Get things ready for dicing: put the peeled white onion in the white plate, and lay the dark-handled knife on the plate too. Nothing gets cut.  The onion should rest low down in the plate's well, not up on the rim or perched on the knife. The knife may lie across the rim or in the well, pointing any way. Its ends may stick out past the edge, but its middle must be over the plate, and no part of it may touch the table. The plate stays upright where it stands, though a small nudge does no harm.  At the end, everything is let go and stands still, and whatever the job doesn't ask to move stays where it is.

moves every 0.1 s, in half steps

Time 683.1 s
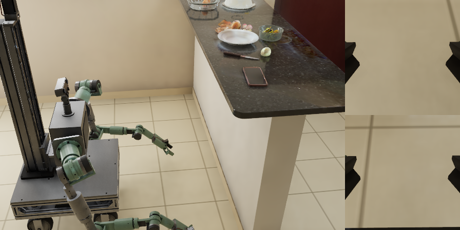C532 R539933599573568505509498400077e401888584 L504946818572569505510496401076e365890809 E500489

R500486500e500486500 L500486500e500486500 B500500499
R502472502e502472502 L504466496e502472500
R502464502e504468502 L506458497e502468500
R502466502e502462502 L506460497e502462498
R500462502e502460500 L504458498e500460498
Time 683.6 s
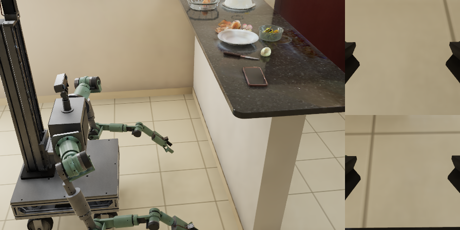C532 R539926599573568505508498400077e401881584 L504939818572569505510497401076e365883810 E500489

R502464502e502464500 L506458497e502464498
R502464504e504464502 L506458497e502464498
R502464502e502464502 L506458499e502464500
R502464502e502464502 L504458496e502464500
R502464502e502464502 L504458496e500466498
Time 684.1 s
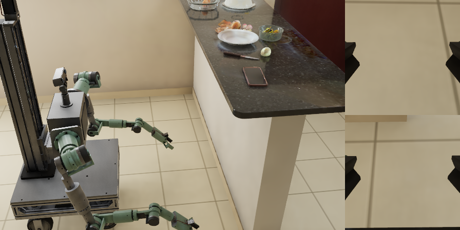C532 R539917599573568505508498400077e401872584 L504931818572569505510497401076e365874810 E500489

R502464502e502464500 L506458497e502466498
R502464502e502464500 L506460497e502466500
R500464502e502464502 L504460498e502464500
R500464502e502464502 L504458498e500464498
R502464504e504464502 L506458497e502466498
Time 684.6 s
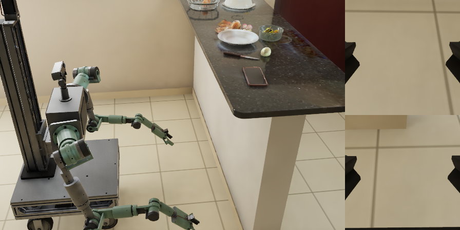C532 R539908599573568505508498400077e401863584 L504922818572569505510497401076e365865810 E500489

R502464504e504464502 L506458497e502466500
R502466502e504464502 L504458498e500464500
R502466502e502464500 L504458496e500464498
R502464502e504464500 L506458497e502464498
R502464502e502464502 L506460497e502466500
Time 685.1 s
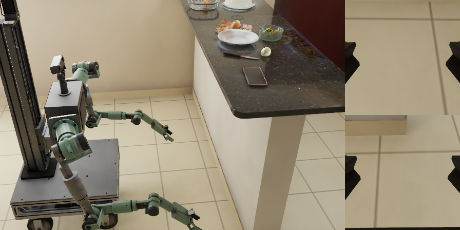C532 R539900599573568505508499400077e401854584 L504913818572569505510497401076e365856810 E500489

R502464502e502464502 L504460496e502466500
R502464502e502464502 L504458498e500464500
R502464502e502464502 L506458499e502464498
R500464502e502464502 L506458497e502466498
R500464502e502466500 L504458496e502466500
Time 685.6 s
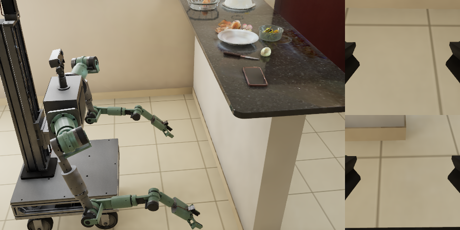C532 R539891599573568505508498400077e401846584 L504904818572569505510497401076e365847810 E500489

R502464500e502464500 L504460496e500466500
R502464500e502464500 L506460497e502464498
R500464502e500464500 L506458497e502464498
R500464502e500464500 L504458498e502464500
R500464500e500464500 L504458498e500464500
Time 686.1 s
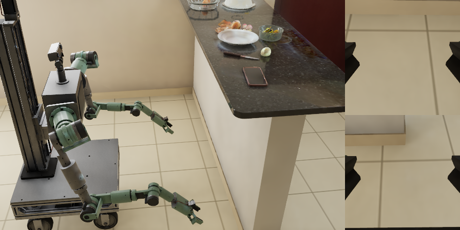C532 R539882599573568505508498400077e401837584 L504896818572569505510497401076e365839810 E500489

R500466500e500464500 L506458497e502466498
R500466502e500466500 L506458497e502466498
R500464502e502464502 L504460496e502466498
R500464500e502464502 L504460496e500464500
R500464500e502464500 L506458499e502464500
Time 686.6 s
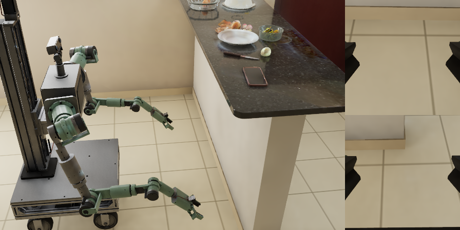C532 R539874599573568505508498400077e401829584 L504888818572569505510497401076e365831810 E500489

R502464500e502464500 L506458499e502464498
R502466502e502464500 L506458497e502464498
R500464502e500464500 L504458496e500464500
R500464500e500466500 L504458498e500466500
R500464500e500466500 L504460496e502466498
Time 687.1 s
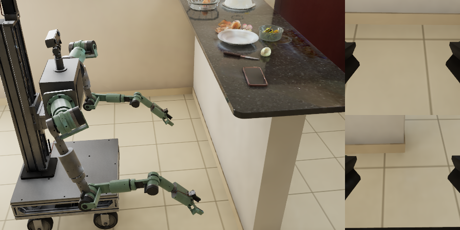C532 R539865599573568505508498400077e401820584 L504878818572569505510497401076e365821810 E500489

R500464500e500464500 L506460497e502464498
R500466500e500464500 L506458497e502464500
R500466500e502464500 L504458496e502464500
R500464500e502464500 L504458496e500464498
R500464502e502464500 L504458498e502466498
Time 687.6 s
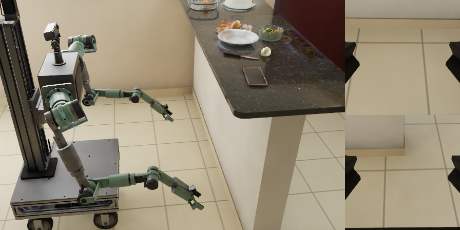C532 R539856599573568505508498400077e401811584 L504869818572569505510497401076e365812810 E500489

R502464502e502466502 L506458499e502466500
R502464500e502464502 L506460497e502464500
R500464502e500464500 L506460497e502464498
R500464500e500464500 L504458496e502464498
R500466500e500464500 L504458496e500466500
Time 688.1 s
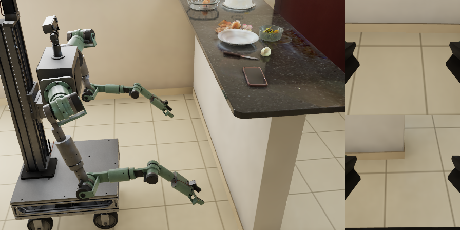C532 R539847599573568505508498400077e401802584 L504861818572569505510497401076e365804810 E500489

R500464502e502464500 L504458498e502466500
R500464500e502464500 L506458499e502464498
R502464500e502464500 L506458497e502464498
R502464502e502464500 L507458495e502464500
R500464502e500466500 L504460496e502466500
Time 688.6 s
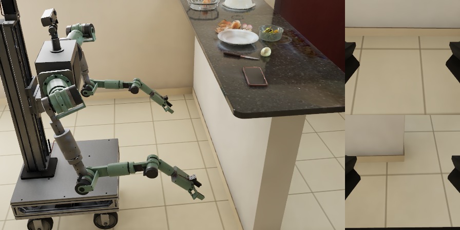C532 R539839599573568505508498400077e401793584 L504852818572569505510497401076e365795810 E500489

R500466500e500466502 L504460498e500466498
R500466500e500464502 L504458498e502464498
R500476502e500476500 L506470497e502476500
R500490500e502490500 L506484497e502490500
Re502498500 L506492497e502498498
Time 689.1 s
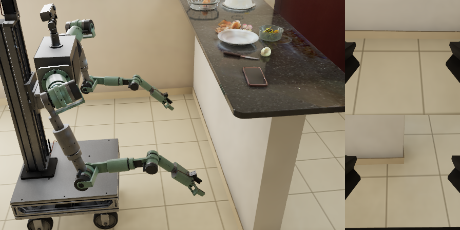C532 R539833599573568505508498400077e401787584 L504846818572569505510497401076e365789810 E500489

Re502498500 L504494496e502498498
Re502498500 L504492498e502498498
Re502498500 L506492499e502498498
L504494498
L502496498
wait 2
R500484500e500484500 L500484500e500484500
R500470500e500470500 L500470500e500470500
R500464500e500464500 L500464500e500466500
R500466500e500466500 L500466500e500466500
R500466500e500464500 L500466500e500466500
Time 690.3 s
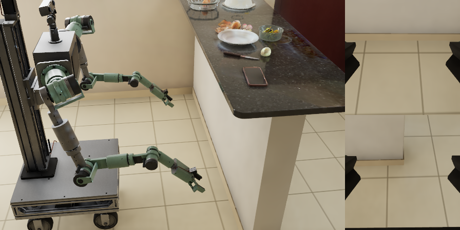C532 R539826599573568505508498400077e401781584 L504839818572569505510497401076e365783810 E500489

R500464500e500464500 L500464500e500464500
R500464500e500464500 L500464500e500464500
R500464500e500464500 L500464500e500464500
R500464500e500464500 L500464498e500464500
R500464500e500466500 L502464498e502466500
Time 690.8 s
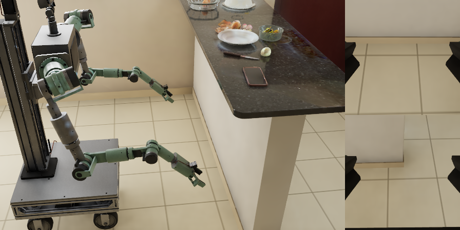C532 R539817599573568505508498400077e401772584 L504830818572569505510497401076e365774810 E500489

R500466502e500466500 L502464500e500466500
R502466500e500464500 L500466500e500464498
R502464500e500464500 L500464500e500464500
R500464500e500464500 L500464500e500464500
R500464500e500464500 L500466500e500464500
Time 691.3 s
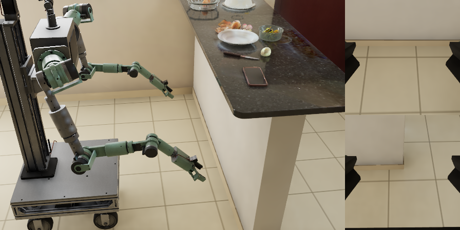C532 R539809599573568505508498400077e401763584 L504821818572569505510497401076e365765810 E500489

R500464500e500464500 L500464500e500466500
R500464500e500466500 L500464502e500466500
R500464500e500464500 L500466500e500464500
R500464500e500464500 L500464500e500464500
R500466500e500464500 L500464500e500464500
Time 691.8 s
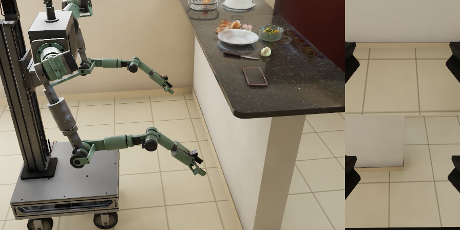C532 R539800599573568505508498400077e401755584 L504813818572569505510497401076e365756810 E500489

R500466500e500466500 L500464500e500466500
R500464500e500466500 L500464500e500466500
R500464500e500464500 L500466500e500464500
R500464500e500464500 L500464500e500464500
R500464500e500464500 L500464500e500464500
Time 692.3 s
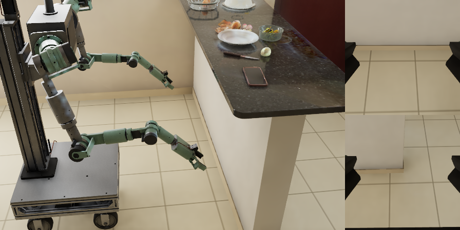C532 R539791599573568505508498400077e401746584 L504804818572569505510497401076e365748810 E500489

R500464500e500464500 L500464500e500464500
R500464500e500464500 L500464500e500464500
R500466500e500466500 L500464500e500466500
R500466500e500466500 L500464500e500466500
R500464500e500464500 L500466500e500464500
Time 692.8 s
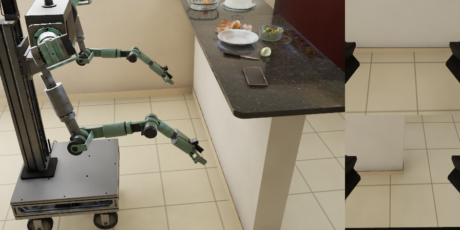C532 R539782599573568505508498400077e401737584 L504795818572569505510497401076e365739810 E500489

R500464500e500464500 L500466500e500464500
R500464500e500464500 L500464500e500464500
R500464500e500464500 L500464500e500464500
R500464500e500464500 L500464500e500464500
R500466500e500466500 L500464500e500466500
